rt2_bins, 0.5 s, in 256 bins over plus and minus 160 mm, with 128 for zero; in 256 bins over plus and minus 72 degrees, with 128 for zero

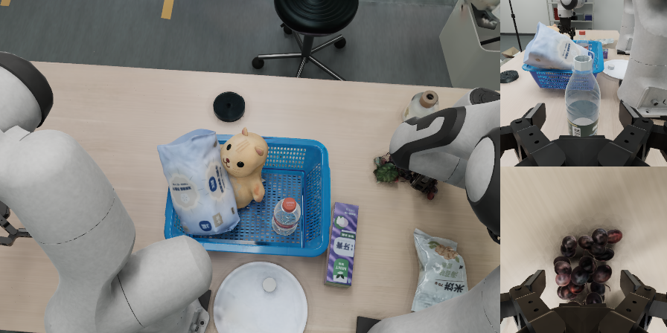R 422 -289 35, 0 0 -100, -92 39 0, 85. L 139 519 184, 19 -92 -34, -98 -20 0, 85. Camera -51 58 1055, 38 6 -92, 17 -99 0

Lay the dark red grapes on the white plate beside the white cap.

0 128 128 117 128 128 128 1 128 128 128 128 128 128 0
